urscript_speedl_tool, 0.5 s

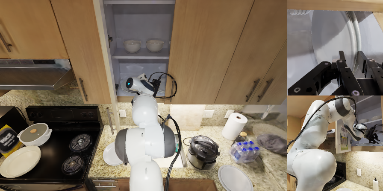R 110 576 919, 57 52 64, -34 86 -39, 27. Camera 1273, 0 57 82, 100 0 0

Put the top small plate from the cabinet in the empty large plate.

speedl(in_tool([0.000, 0.000, -0.001, 0.00, 0.00, 0.00]), a=5)
rq_move(176)
